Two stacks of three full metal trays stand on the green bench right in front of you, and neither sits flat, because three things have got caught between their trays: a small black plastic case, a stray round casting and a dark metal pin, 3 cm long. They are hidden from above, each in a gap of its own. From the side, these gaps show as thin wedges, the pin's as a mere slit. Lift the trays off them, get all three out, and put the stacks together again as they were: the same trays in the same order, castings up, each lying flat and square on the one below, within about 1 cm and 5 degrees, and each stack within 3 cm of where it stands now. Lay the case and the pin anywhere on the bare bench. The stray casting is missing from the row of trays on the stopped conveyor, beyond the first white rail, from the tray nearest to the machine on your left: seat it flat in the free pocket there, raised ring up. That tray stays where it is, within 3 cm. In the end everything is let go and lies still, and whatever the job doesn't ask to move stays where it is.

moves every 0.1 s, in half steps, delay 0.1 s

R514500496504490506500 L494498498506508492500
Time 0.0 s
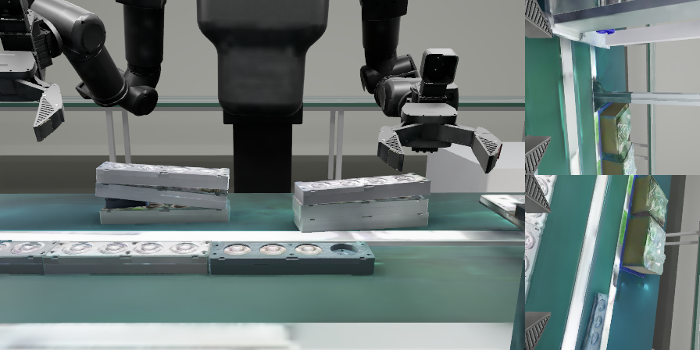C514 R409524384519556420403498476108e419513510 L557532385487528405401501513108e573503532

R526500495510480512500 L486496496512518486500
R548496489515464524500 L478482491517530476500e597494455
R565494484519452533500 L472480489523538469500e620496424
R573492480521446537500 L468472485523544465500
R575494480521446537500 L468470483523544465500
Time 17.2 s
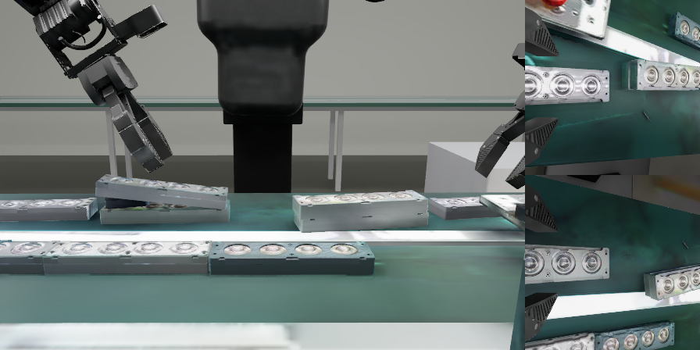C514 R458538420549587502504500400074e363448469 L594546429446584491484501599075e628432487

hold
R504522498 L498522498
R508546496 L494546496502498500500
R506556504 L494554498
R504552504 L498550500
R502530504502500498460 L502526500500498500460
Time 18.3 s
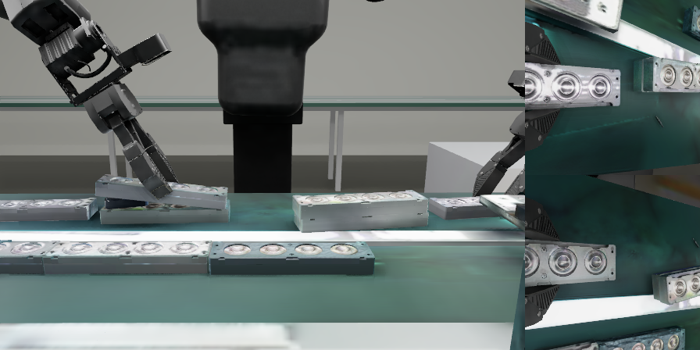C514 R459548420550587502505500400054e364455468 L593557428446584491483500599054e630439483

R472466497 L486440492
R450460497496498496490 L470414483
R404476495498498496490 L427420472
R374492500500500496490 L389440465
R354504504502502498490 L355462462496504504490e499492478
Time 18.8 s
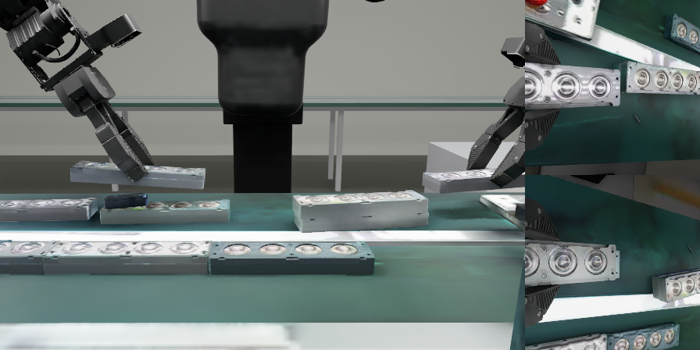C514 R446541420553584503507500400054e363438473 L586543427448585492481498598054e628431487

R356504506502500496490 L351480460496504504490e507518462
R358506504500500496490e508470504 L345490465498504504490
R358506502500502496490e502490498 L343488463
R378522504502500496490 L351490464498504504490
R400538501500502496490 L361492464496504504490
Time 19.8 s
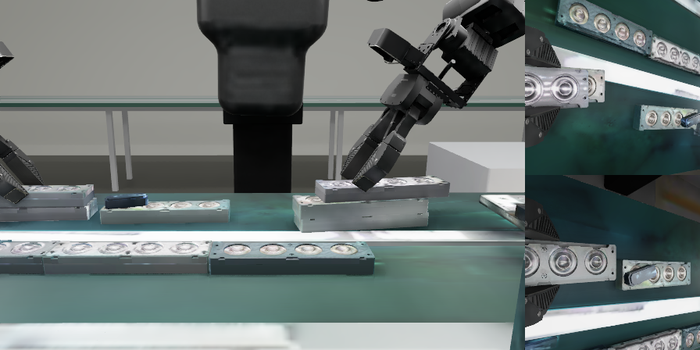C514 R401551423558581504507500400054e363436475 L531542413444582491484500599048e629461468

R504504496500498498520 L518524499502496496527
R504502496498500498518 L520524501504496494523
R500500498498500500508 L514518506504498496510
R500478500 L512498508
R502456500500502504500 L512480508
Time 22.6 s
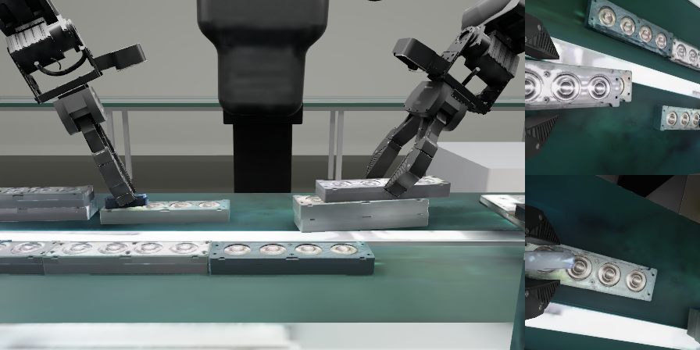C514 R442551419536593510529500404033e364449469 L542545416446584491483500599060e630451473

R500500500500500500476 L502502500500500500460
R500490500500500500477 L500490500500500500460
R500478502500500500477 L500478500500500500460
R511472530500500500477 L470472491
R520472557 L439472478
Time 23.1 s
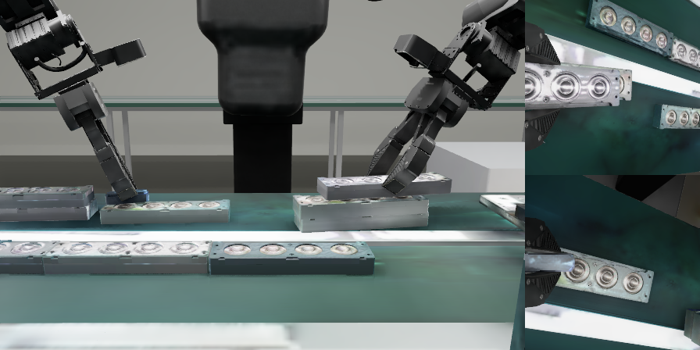C514 R443549421536593511528500404023e364447468 L542544416447584491482499598054e630451473

R527496593502502500490 L441490482
R531516607 L464508487
R523540587 L488520494
R513554550504500500490 L494518498
R505544522 L498510498500500500521
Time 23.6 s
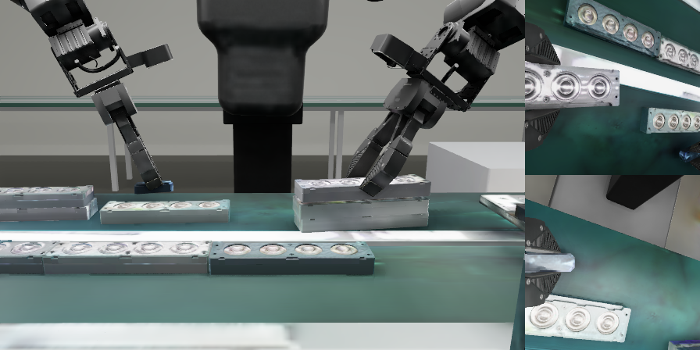C514 R449551439536593509527499404023e364439468 L533545413447584491483500599054e629461469

R502526512 L496504500500500500521
R500514502500502500521 L498504500500500500519
R500508504500500500521 L500502500500500500508
R500504504502500500518 L502486500
R500502504502500500508 L502470502
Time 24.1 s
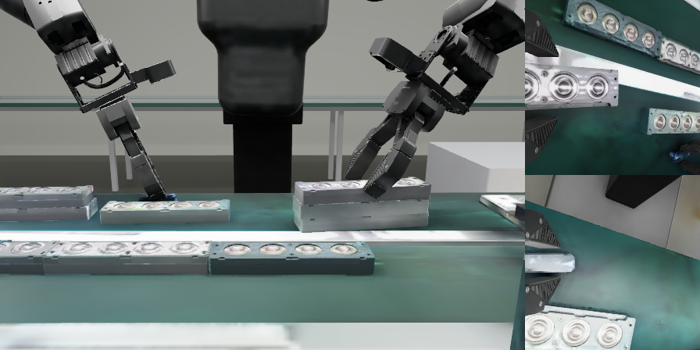C514 R450556440536593509526499404036e363445469 L533546413446584491483500599073e629462468

R496482500 L510448500498500500506
R494460500500502498500 L516434504498500500506
R464444485500506494509 L516442500498500500507
R431442476502510492509 L510458500498500500505
R385464455500514496514e536376511 L506480500
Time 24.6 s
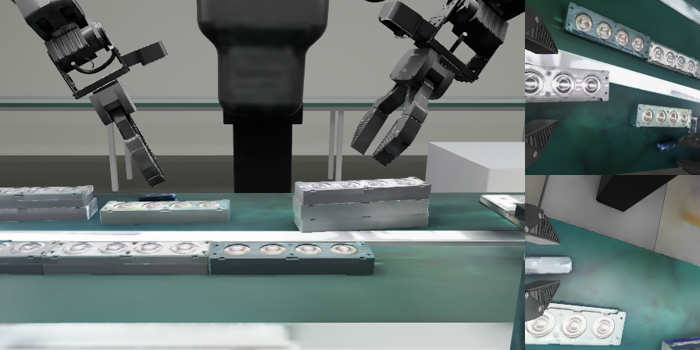C514 R448548440542590510524500403047e365431469 L535533414446584491482499598080e630452472

R367482452500514494510e526428513 L502492500
R357494454502514494513
R361494454502516494509
R371494454502514492512
R379494456502512492508
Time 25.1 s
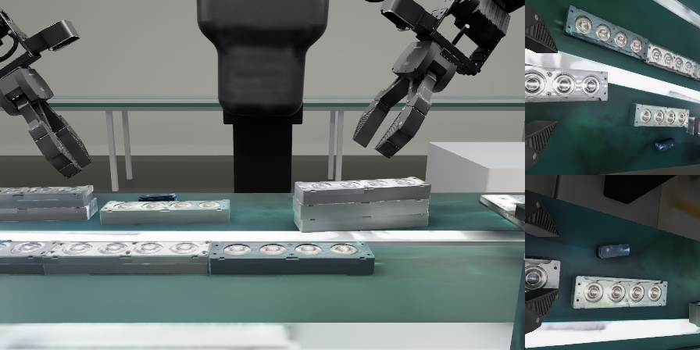C514 R417542429551586507514500401065e369417472 L536531414446584491482500598082e630450473

R411498467500510494508
R437498476500508498500
R472498489
R490500496
hold
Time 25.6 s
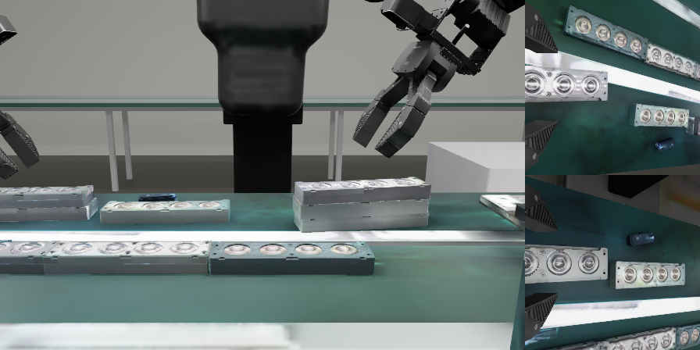C514 R400541423554584504508500400074e367423472 L536531414446584491482500598082e630450473

hold
R502524498
R502546498
R502552498
R500550496
R500528498498500498460
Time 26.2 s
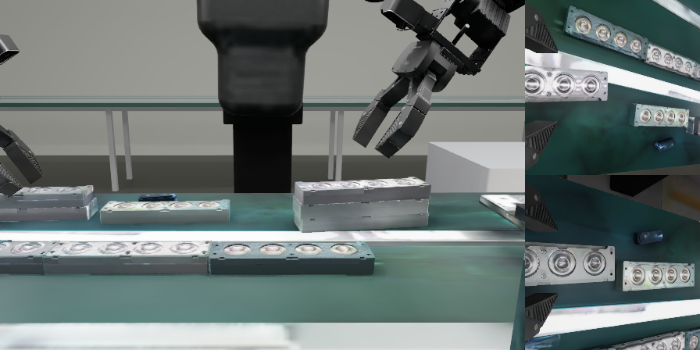C514 R401550423554584504508500400074e365429472 L536531414446584491482500598082e630450473

R500506498498500498460
R496500500500500502460
R498500500500502502460
R498490500500502500460
R498478500500500500460
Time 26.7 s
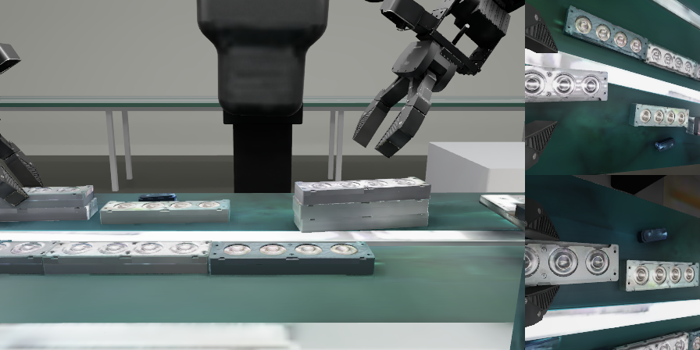C514 R401552423555584504507500400054e365431471 L536531414446584491482500598082e630450473

R530472497
R562472494
R604476491
R624482488498502498490
R642484490
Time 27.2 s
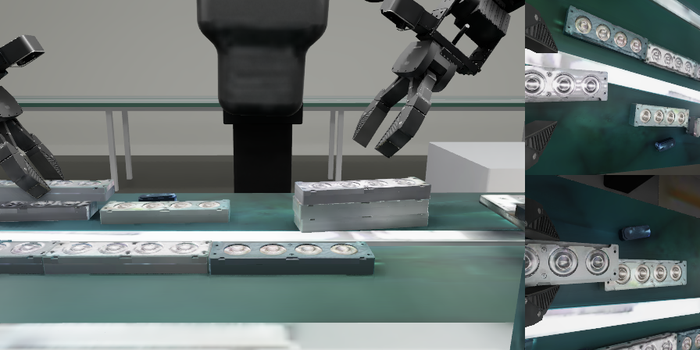C514 R413548422553585504506501400054e366427471 L536531414446584491482500598082e630450473

R644486494
R648486494
R650486494
R634490494
R620494496498500494490
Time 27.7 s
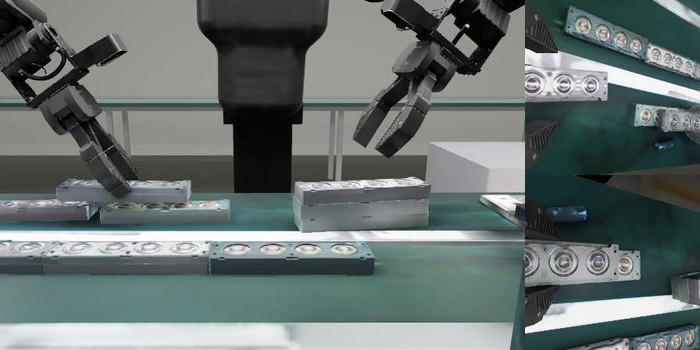C514 R446548421553585503505501400054e364437469 L536531414446584491482500598082e630450473

R578502496
R548504497498498494490
R518512497
R510512496
R504508500498500500520
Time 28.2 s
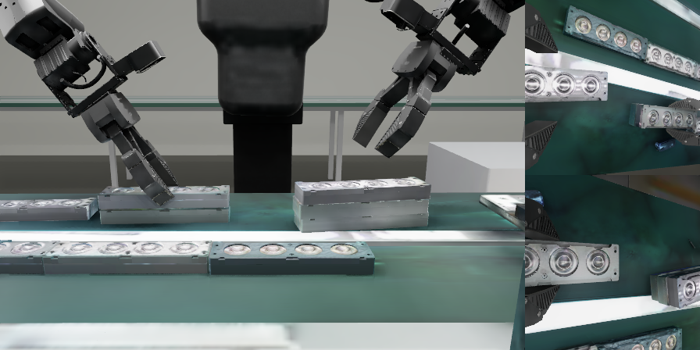C514 R460550420554584503505500400054e364456469 L536531414446584491482500598082e630450473

R504502502500500500520
R502502502500500500518
R502500502500500500508
R498480500500500502500
R496460502500498506500
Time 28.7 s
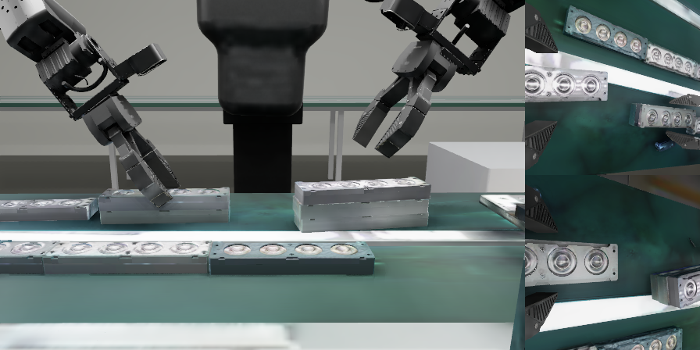C514 R460551421555584503504501400073e364456469 L536531414446584491482500598082e630450473

R468442497496498516500
R442436498495498524500
R400456497495498530500
R374478500495498530500
R358496506499498522500e536352517
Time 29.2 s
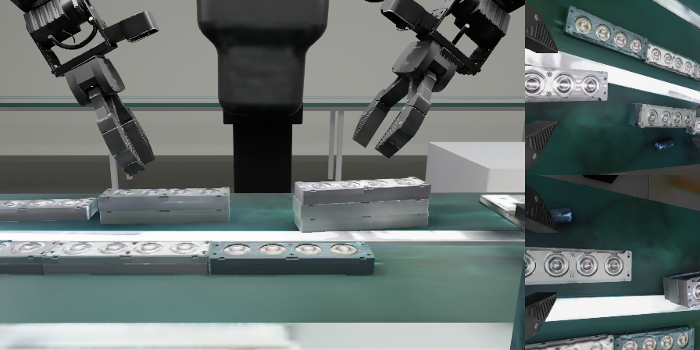C514 R446540421540592502506499400073e365435469 L536531414446584491482500598082e630450473

R358502506502500514500e537386523
R350506506502502502500
R356504508502502486500
R364518506503504478500
R382532506503504474500
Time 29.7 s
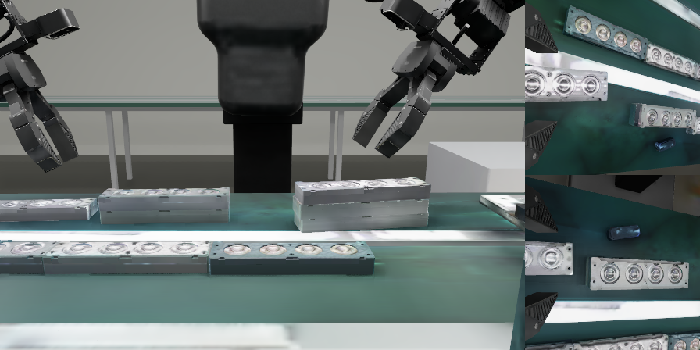C514 R413539422542591503508499400073e370415475 L536531414446584491482500598082e630450473

R428542506503502478500
R462546501502502486500
R490526502502500492500
R496510502
hold
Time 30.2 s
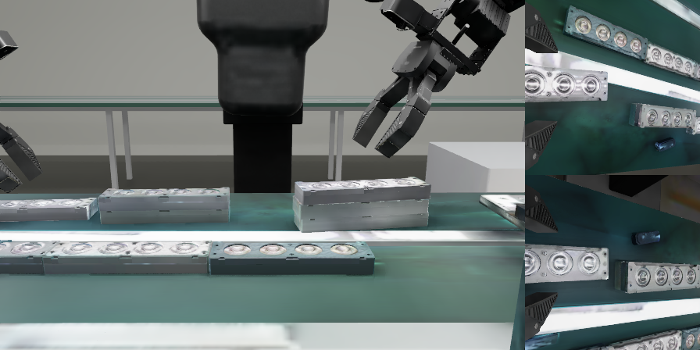C514 R400547423555584504508500400073e365430474 L536531414446584491482500598082e630450473

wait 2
R504524498
R508546498500502502500
R508554500
R504548500
R500528498500500500460
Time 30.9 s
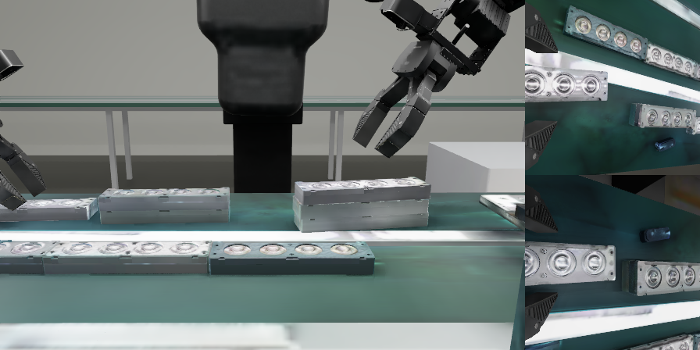C514 R401555423554584504507500400073e364435473 L536531414446584491482500598082e630450473

R500506498500500500460
R498498498498500500460
R500498500500500500460
R500486500500500500460
R500472500500500500460
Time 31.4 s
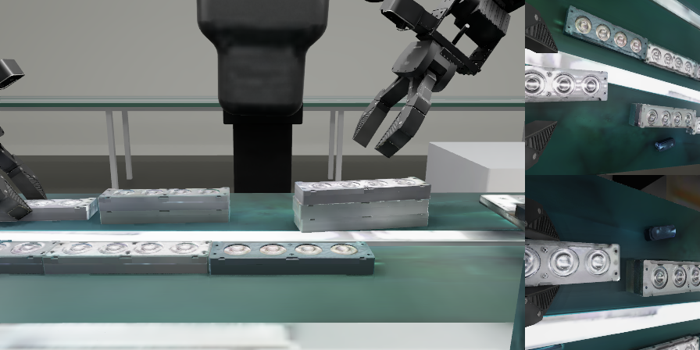C514 R401557423554584504507500400054e364437473 L536531414446584491482500598082e630450473

R508440498
R520414497
R560416492
R598430489
R638456490498500496490
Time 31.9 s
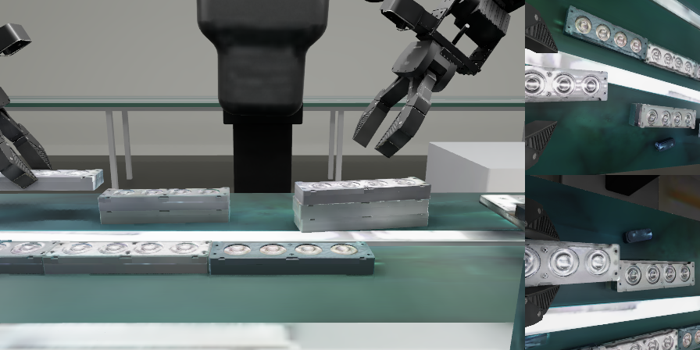C514 R408543423553585504506501400054e366425475 L536531414446584491482500598082e630450473

R648478490
R658488495
R662488495
R652494495
R644500494496498496490
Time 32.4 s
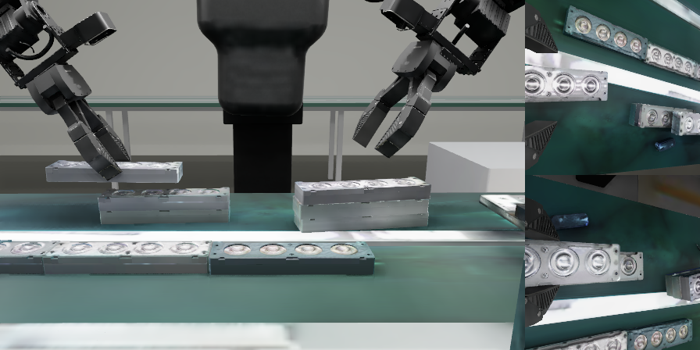C514 R443541421552585504504502400054e365429472 L536531414446584491482500598082e630450473

R598512495496500496490
R562514498496498492490
R520522497
R510516498
R504510500500500500520
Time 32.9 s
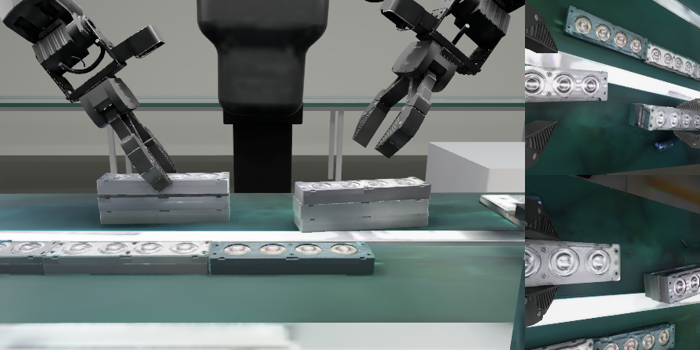C514 R459545420554584502504500400054e364451469 L536531414446584491482500598082e630450473

R506502500500500500520
R506500500500498498518
R502500500498498498508
R498484498
R496470502
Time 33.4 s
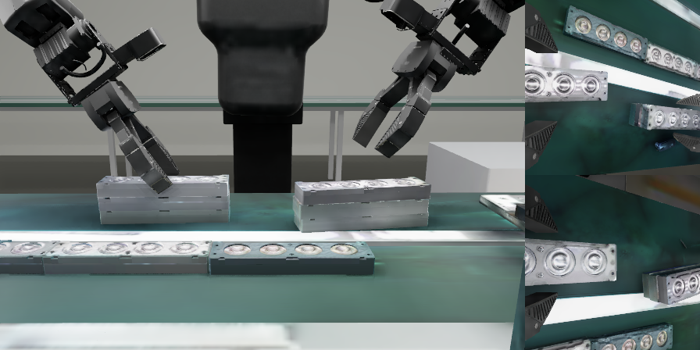C514 R460546420555583503505500400073e364451469 L536531414446584491482500598082e630450473

R492446500498500502506
R484432502498500502506
R482442501498500502507
R484458500498500502505e510422504
R492478500e508454500
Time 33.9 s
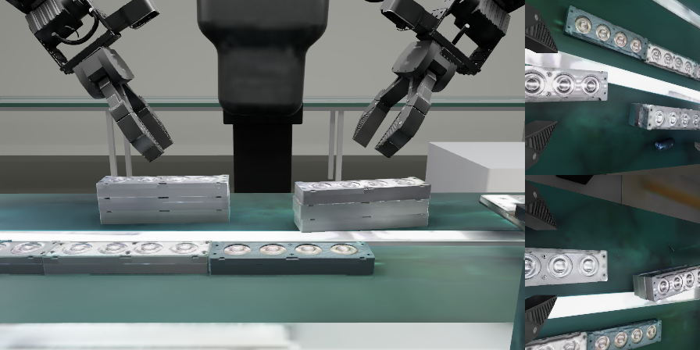C514 R458533421555584503504500400079e364436470 L536531414446584491482500598082e630450473

R494496500
hold
hold
hold
hold
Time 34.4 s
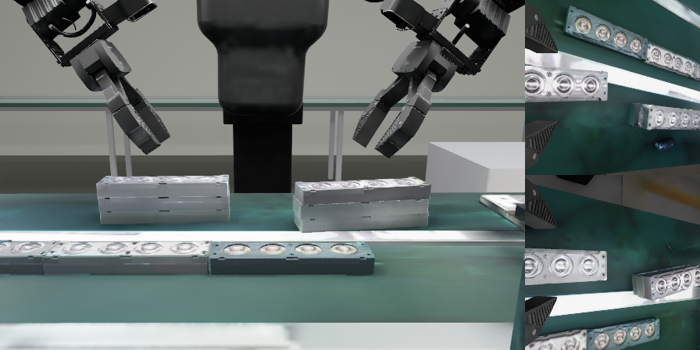C514 R457531421554584502504500400081e365431470 L536531414446584491482500598082e630450473

hold
hold
hold
hold
hold
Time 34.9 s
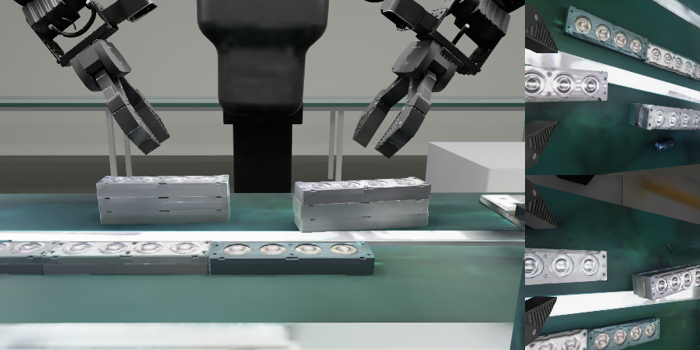C514 R457531421554584502504500400081e365431470 L536531414446584491482500598082e630450473

hold
hold
hold
hold
hold
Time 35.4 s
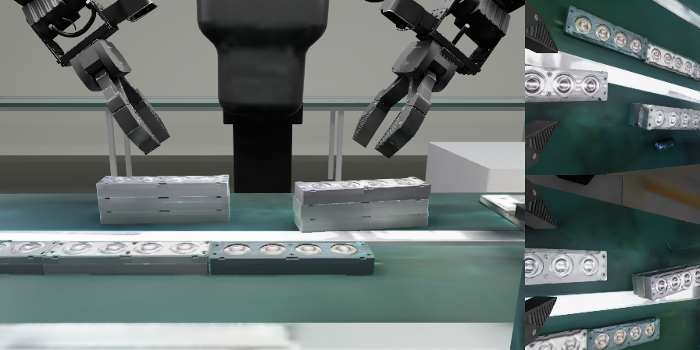C514 R457531421554584502504500400081e365431470 L536531414446584491482500598082e630450473

done
